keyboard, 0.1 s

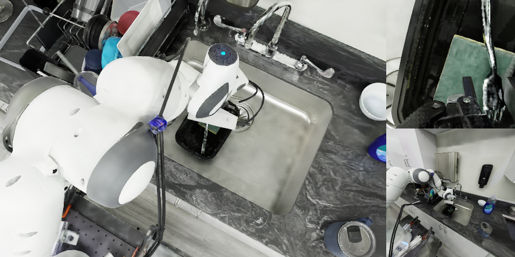R 62 1005 364, -2 100 -8, -97 1 25, 30. Camera 943, 0 95 30, 100 0 0

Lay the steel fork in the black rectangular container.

> a2 r21 s4 e2
